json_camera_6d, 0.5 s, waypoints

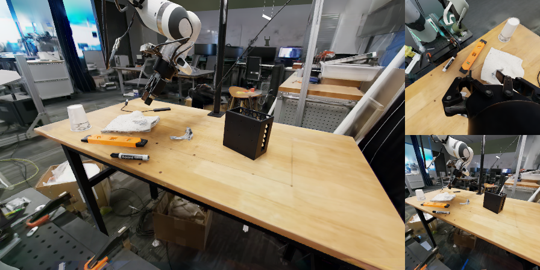R -215 -127 666, -54 84 8, -44 -36 82, 73. Camera 322, 3 -90 -44
{"arm": {"position": [-0.215, -0.127, 0.666], "rotation": [-0.721, -0.408, -0.561, -0.437, -0.360, 0.824], "gripper": 0.073}}

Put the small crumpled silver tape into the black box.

{"arm": {"position": [-0.221, -0.120, 0.740], "rotation": [-0.665, -0.564, -0.490, -0.281, -0.419, 0.863], "gripper": 0.073}}
